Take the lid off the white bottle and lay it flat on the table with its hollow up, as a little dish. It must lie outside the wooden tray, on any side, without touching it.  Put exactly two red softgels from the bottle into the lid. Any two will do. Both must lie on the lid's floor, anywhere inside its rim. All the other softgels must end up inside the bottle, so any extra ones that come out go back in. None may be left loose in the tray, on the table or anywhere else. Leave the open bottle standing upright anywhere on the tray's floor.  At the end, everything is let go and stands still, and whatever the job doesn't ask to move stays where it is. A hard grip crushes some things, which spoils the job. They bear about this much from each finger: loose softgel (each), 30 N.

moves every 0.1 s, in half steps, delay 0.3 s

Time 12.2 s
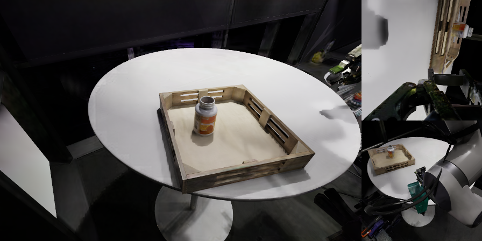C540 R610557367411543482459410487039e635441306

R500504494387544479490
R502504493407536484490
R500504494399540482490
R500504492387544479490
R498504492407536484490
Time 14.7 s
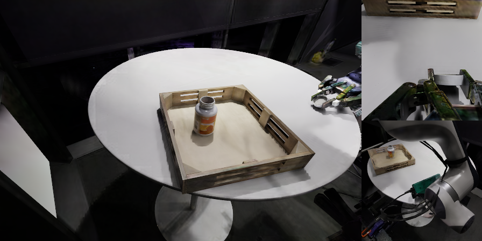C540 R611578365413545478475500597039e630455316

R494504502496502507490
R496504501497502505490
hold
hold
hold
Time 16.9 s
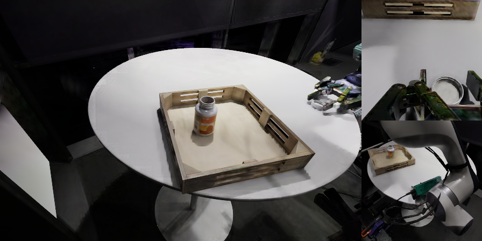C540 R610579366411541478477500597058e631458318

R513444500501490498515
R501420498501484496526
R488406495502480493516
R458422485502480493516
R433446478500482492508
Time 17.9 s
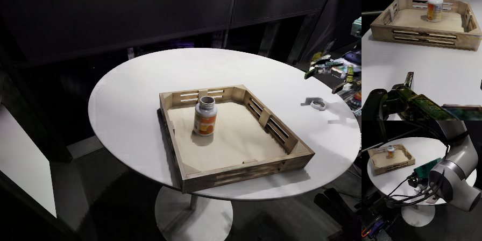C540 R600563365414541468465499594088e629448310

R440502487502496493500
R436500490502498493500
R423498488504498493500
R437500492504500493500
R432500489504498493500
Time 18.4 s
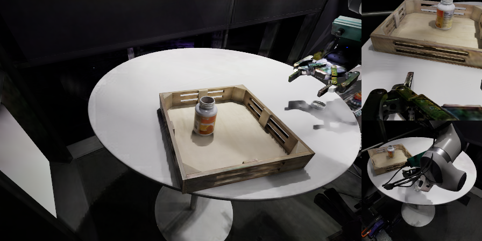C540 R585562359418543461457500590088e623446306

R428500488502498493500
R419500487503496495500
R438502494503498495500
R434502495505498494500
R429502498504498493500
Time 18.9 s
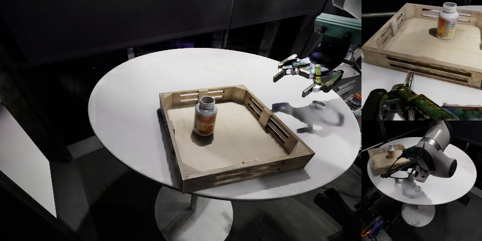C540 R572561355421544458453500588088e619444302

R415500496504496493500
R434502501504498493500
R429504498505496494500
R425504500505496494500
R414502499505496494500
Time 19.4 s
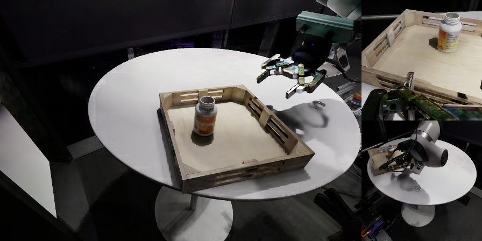C540 R558560351423545454449500586088e616444299

R432506504505498494500
R429510500504498493500
R434512501504496493500
R434514501505496494500
R437516504505496494500
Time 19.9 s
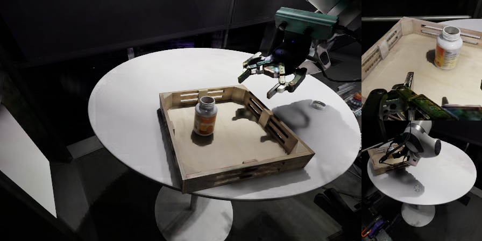C540 R544558347426546451445500583088e612444296

R452522508503498495500
R461528510503498495500
R468532512503498495500
R470532513503498495500
R470532513504498493500
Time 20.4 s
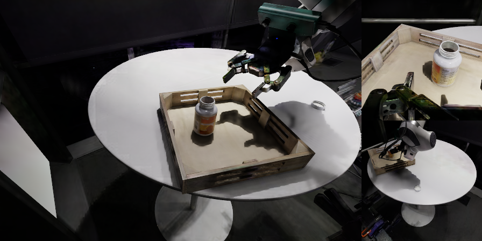C540 R534556344428547448441500581088e609444294

R472532511504498493500
R472530511504498493500
R474530510505498494500
R478530511503498495500
R485530513503500495500
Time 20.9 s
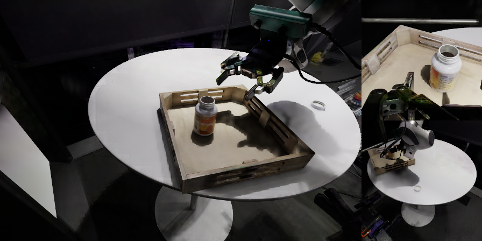C540 R530558343430548447440500580088e608446294

R490528516503500495500
R493526517503502495500
R493524517503502495500
R493524517503502495500
R494522514
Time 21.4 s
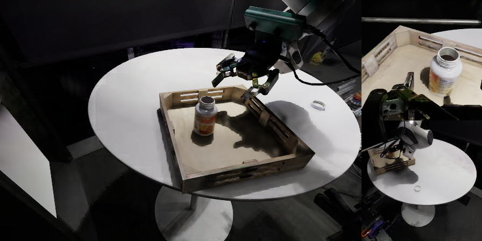C540 R528558342431548446438500579088e606447294

R495516510
R497510505
R499502502
hold
R502494501
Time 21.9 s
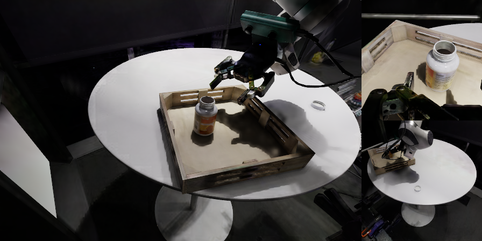C540 R527562344432550447439501579088e605449295

R502496499
R504496499
R504496499
R501496498
R501496498
R501496496
R501496496
R501496498
R501496498
R501496498
R483514484
R464532469
R448546457
R438558454
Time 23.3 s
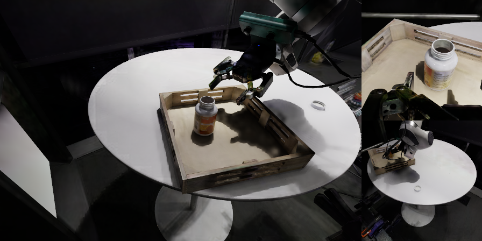C540 R526562344432550447439501579088e605450296

R449556463
R461550474
R476536490
R487524504
R491518511
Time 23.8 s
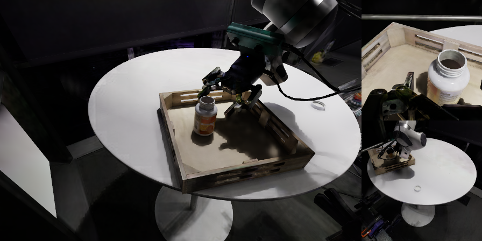C540 R518567336432550446439501579088e602451294

R493516511
R494516508504500501460
R495514506504498501460
R499510502502498501460
R498506501502498499460
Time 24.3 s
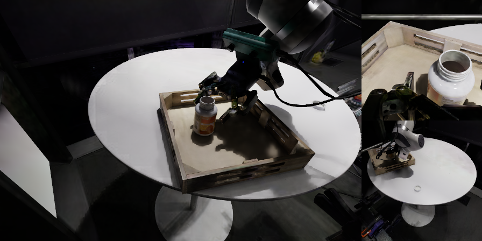C540 R516569335431550447440502580086e601453294

R500502500502498499460
R502498499500498500460
R501498498500500500460
R503498497500500500460
R504498499
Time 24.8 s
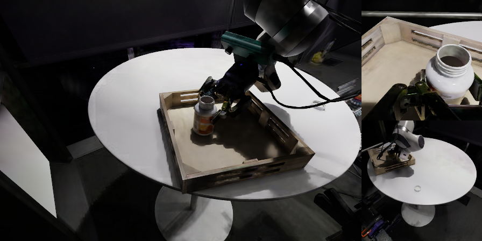C540 R515571336432551447439500579056e600454294

R503498497
R503498497
R503498497
R504476499
R506454498
R521422502504502493490
R537390504507506488490
R564392506510508478490
R585404506512512471490
R595426503512514469490
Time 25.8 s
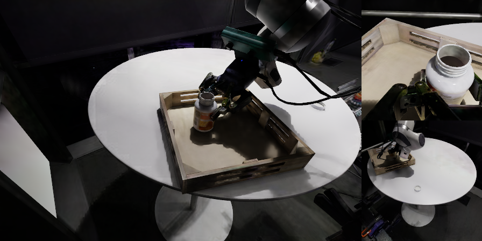C540 R516566338432552449439499579056e602450292

R602452499511514467490
R606470499511514466490
R609482501512512463490
R580486497508510472490
R579486499507510473490
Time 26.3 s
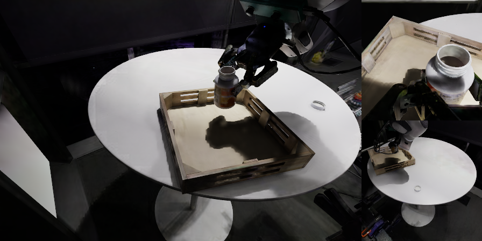C540 R531554343439567459444500583056e610438284

R584488502508510471490
R597488509511512467490
R576486502509510474490
R578482502509510474490
R582484503508510472490
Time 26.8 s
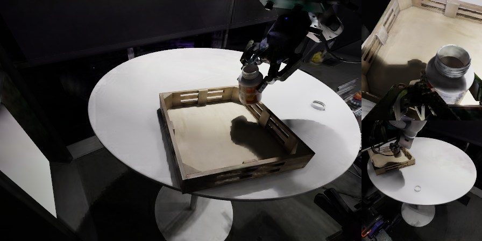C540 R546555347451580466448504585056e615431279

R594486507512512469490
R574484503508510477490
R576484502508510477490
R581486505507510475490
R593490510508510471490
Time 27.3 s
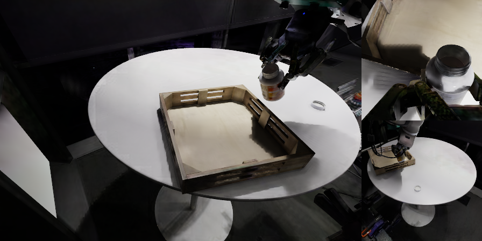C540 R561555350463589474453506588056e620428276

R573490505506508477490
R575490507503508476490
R579492507501508475490
R589496513500510471490
R573494507499508477490
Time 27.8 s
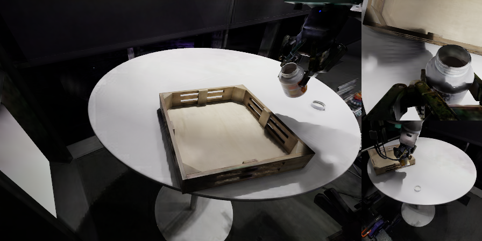C540 R574555353476594478457510590056e623426275

R575494507497508476490
R581496505496506474490
R590498508495508470490
R575498505494506475490
R578502508494508473490
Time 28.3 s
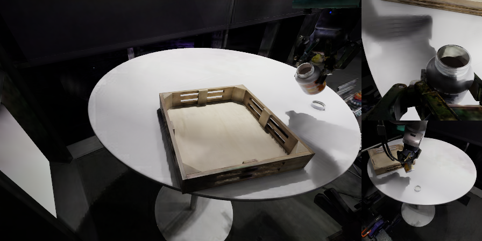C540 R590556358491598480462515591056e624425275

R583504513495508470490
R593504518494508466490
R576502517495506470490
R577506521492508467490
R582510523490510461490
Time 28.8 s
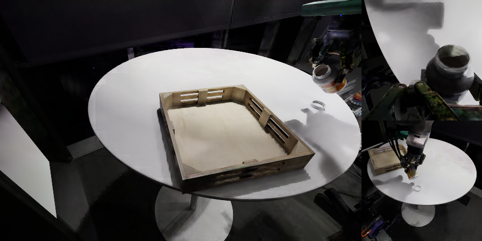C540 R604557359503598479468520592056e624426276

R571508521491508463490
R562518519485510458490
R551524516480512454490
R544532516476514449490
R539538520476514447490
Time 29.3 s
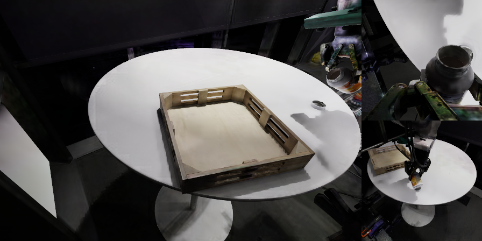C540 R618559362521594475476530592056e618431281

R529534519480512456490
R524530518482510460490
R522524516483510465490
R519516515484510469490
R517512514486510473490
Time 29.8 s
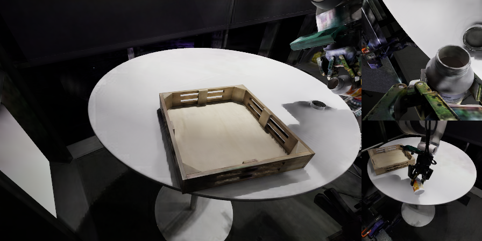C540 R624565363539584462491544589056e607442288

R512506511489508478490
R511504509490506480490
R511504509490506480490
R512506507487508479490
R511506507488508481490
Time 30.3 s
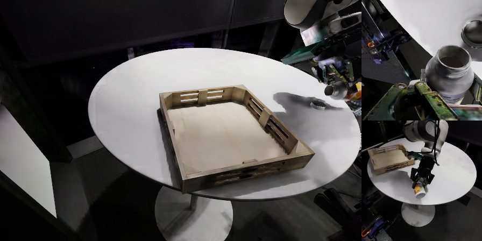C540 R626569364549575455502551586056e601453294

R509504508491506484490
R507500508495504489490
R504494505495502491490
R501490504496502493490
R501488502496504495490
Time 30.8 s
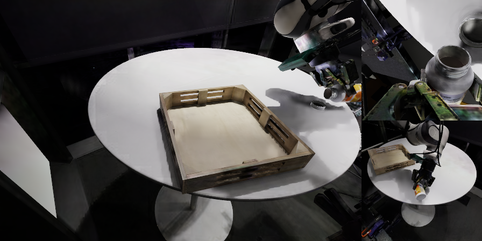C540 R628571364553568450508555583056e599459298

R501492502
R502496501
hold
hold
R499500496
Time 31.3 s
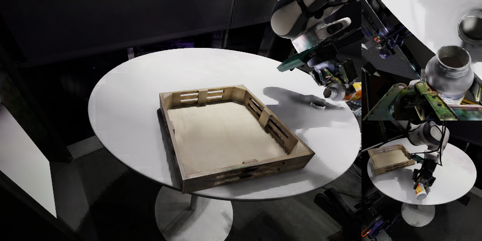C540 R628570365554566448511556582056e599461299

R497500497
hold
hold
hold
hold
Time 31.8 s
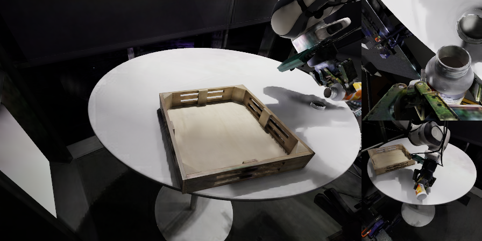C540 R628570365554566448511556582056e600461300

R503498503510498491490
R508496506516496483490
R506498507524494476490
R504504505531492472490
R504510505534488469490
R504512505538486466490
R508512506538484468490
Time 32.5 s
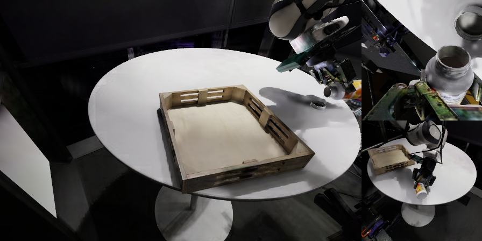C540 R628569365560564452515550585056e598461298

R511512509539484471490
R516510510542484481490
R518508511543482489490
R520504511543482496490
R519500507541482498490
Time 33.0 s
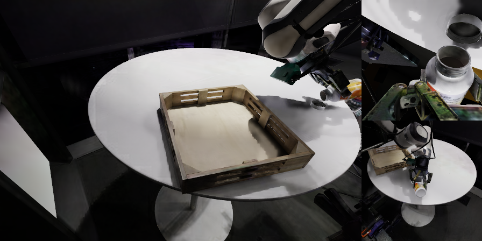C540 R626570365576559472516525596056e589462287

R515498502540482501490
R512496498538482501490
R511494497537484504490
R510492497535484504490
R510492499533486505490
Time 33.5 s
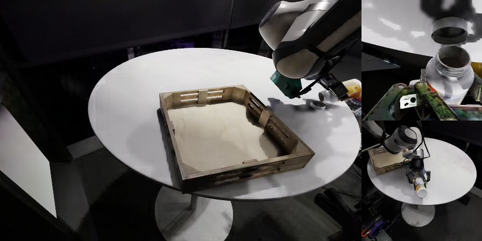C540 R627572368581558496506499600056e584461275

R510492499531486505490
R511492501521490506490
R511492501512492505490
R509492503500498506490
R509492508490504507490
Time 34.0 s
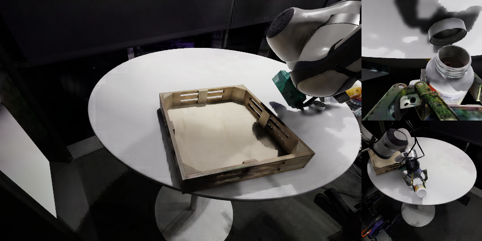C540 R627572367581557512498482598056e582460266

R509492508481508508490
R506492507471510509490
R499496502466514510490
R494498500462516511490
R491500498458518513490
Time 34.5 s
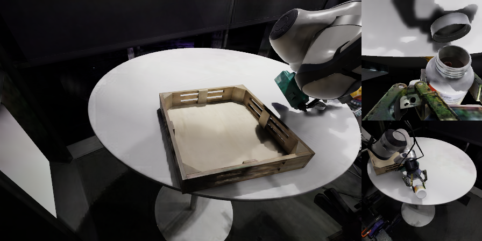C540 R628571367582556511499483598056e582460266

R489502497456518513490
R489502497456518513490
R487504500456518513490
R488506502456516513490
R489508503455516511490
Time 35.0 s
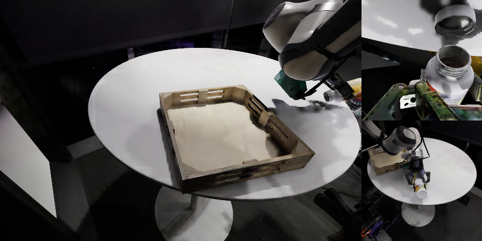C540 R629570366581557488510506599056e586460278

R491512505457516511490
R493514504459516508490
R493518506461514508490
R492518507462512507490
R492520507465512508490
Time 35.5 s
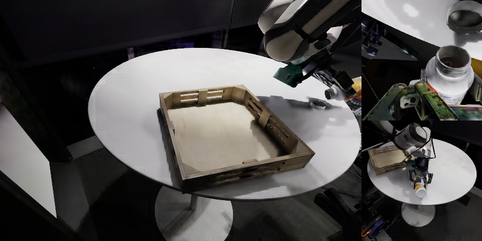C540 R629568365577554465521530593056e591464290

R490518507467510508490
R490518509475508507490
R490518509483504507490
R490518507490502507490
R490516503492500509490
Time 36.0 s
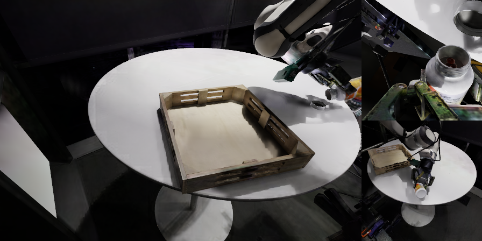C540 R629568365573547451527546585056e593470299

R490516501492500509490
R492514500494500508490
R496512501495500506490
R501510502
R503504503
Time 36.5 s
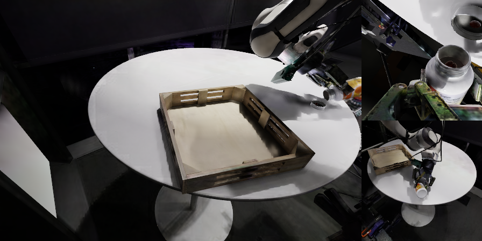C540 R628569365572546448527550582056e594474302

R502502501
hold
hold
hold
hold
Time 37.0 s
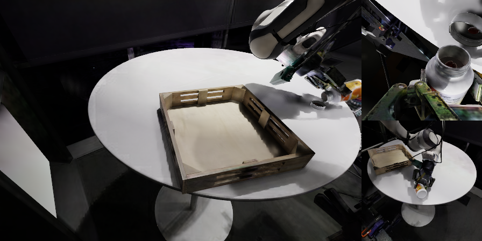C540 R628571366571547447526552581056e594475303

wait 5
R500498500508498500490
R500500500515494500490
R500502500525490499490
R501506498531488499490
R500504492535488500490
R503502489538486501490
R505500490540486502490
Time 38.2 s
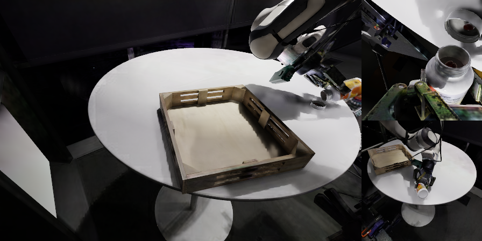C540 R628570367573548452524547585056e593474300

R507498489542484502490
R509496489542484500490
R511496486544482499490
R511498486542482500490
R509498487542482502490
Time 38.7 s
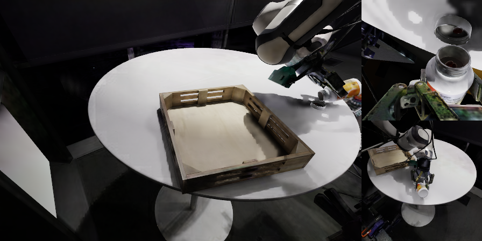C540 R627571368577556470517527595056e588468289

R509500487540482502490
R507500488540482502490
R507500488539482503490
R507500488536482502490
R505500490532484503490
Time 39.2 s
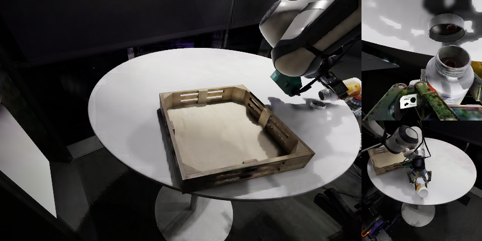C540 R627571369581559493508502600056e584462276

R505502490530486503490
R504502493522488504490
R505502494514492504490
R505504496507494504490
R504504499506496505490
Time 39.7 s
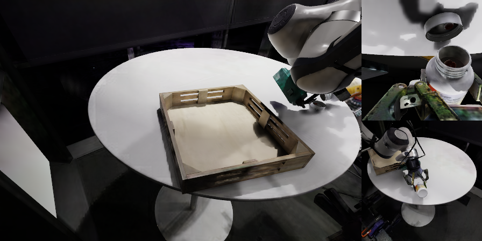C540 R627570368581557511499482598056e582461266

R504504501504496505490
R502504499504496505490
R501504496
R500504492
R496502493
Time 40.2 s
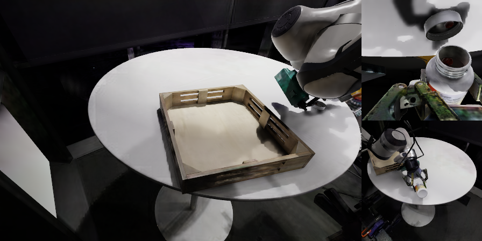C540 R628570368581557515497478598056e581460263

R494502493
R494504495
R498504499
R500504500
R502504501
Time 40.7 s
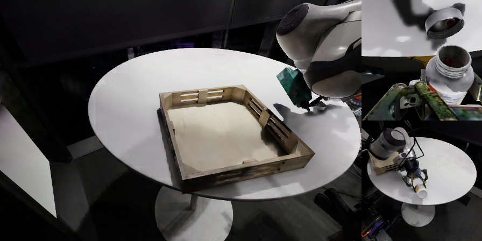C540 R628570368580558516497477597056e583458263

R503502503
R503502503
R504500505
R501500504
R499500504
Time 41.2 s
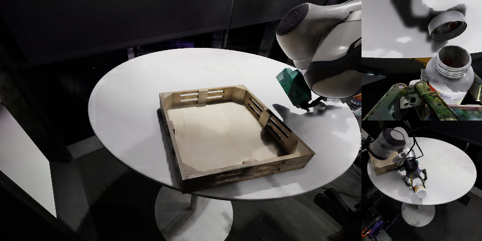C540 R628571367579559516497478597056e583457263

R499500504
R499500504
R499500504
R499500504
R499500504
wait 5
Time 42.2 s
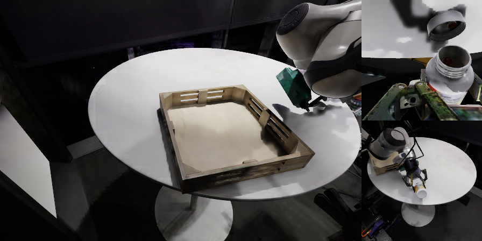C540 R628571367579559516497478597056e583457264

hold
hold
hold
hold
R499500498492502500490
